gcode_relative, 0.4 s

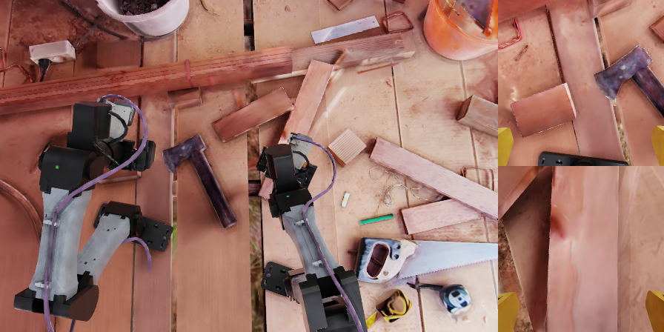R 292 -93 58, 61 9 -79, 0 -99 -12, 86. L 167 255 217, 40 5 -91, 14 -99 0, 93. Camera 32 -79 1097, 20 7 -98, 32 -95 0

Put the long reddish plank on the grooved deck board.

T1 G91 G1 X9.6 Y3.4 Z-29.3 A-3.0 B4.8 C-0.7 S85.2
T2 G91 G1 X0.8 Y0.2 Z0.3 A-0.1 B-0.2 C-0.1 S93.0
